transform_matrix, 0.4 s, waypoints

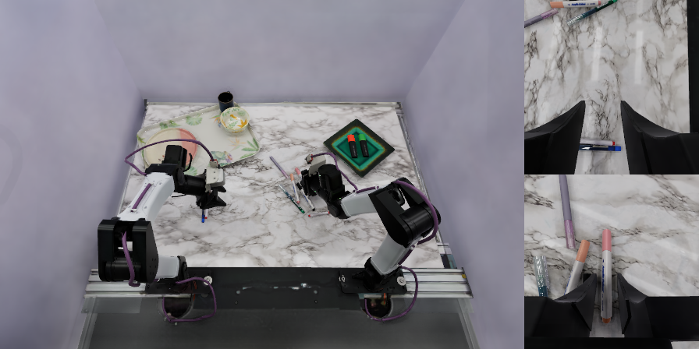R 357 -120 23, 78 36 -51, 42 -91 1, 27. L 241 169 129, 8 -86 -50, -99 -10 1, 44. Camera -160 54 966, 50 -1 -87, 0 -100 1
right matrix: 0.463 0.423 0.779 0.357 0.222 -0.906 0.360 -0.120 0.858 0.006 -0.514 0.023; gripper: 0.027
left matrix: 0.063 -0.995 0.080 0.241 -0.497 -0.101 -0.862 0.169 0.866 0.014 -0.501 0.129; gripper: 0.044

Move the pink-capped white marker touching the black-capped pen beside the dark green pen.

right matrix: 0.471 0.425 0.773 0.357 0.227 -0.905 0.359 -0.121 0.852 0.007 -0.523 0.012; gripper: 0.026
left matrix: 0.063 -0.995 0.080 0.241 -0.496 -0.101 -0.862 0.168 0.866 0.014 -0.500 0.129; gripper: 0.045
